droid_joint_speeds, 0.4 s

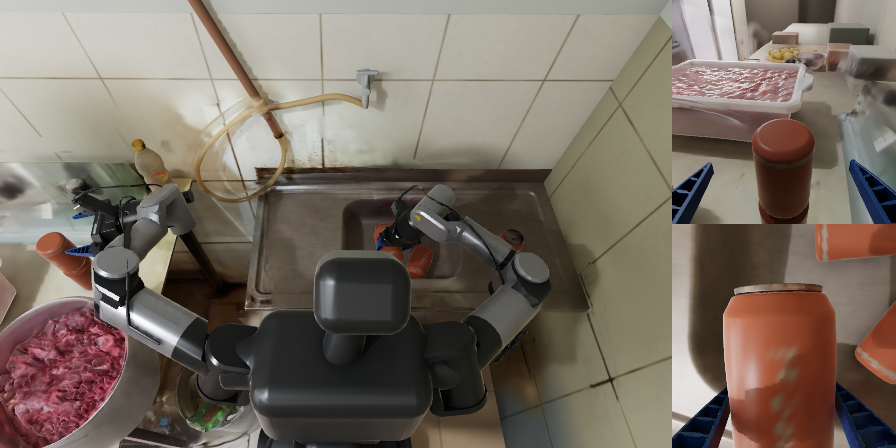R joints -62 -64 47 -102 96 -79 131, 412 -158 201, 13 28 -95, 16 -95 -26, 73. L joints -83 87 -91 -85 36 108 -27, 339 687 406, -17 97 -17, 98 18 1, 101. Camera -190 9 1264, 55 0 -84, 0 -100 0

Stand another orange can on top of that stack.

[0.01, 0.14, -0.10, 0.22, -0.22, 0.00, -0.40, 0.50, 0.00, 0.00, 0.00, 0.00, 0.00, 0.00, 0.00, 0.00]
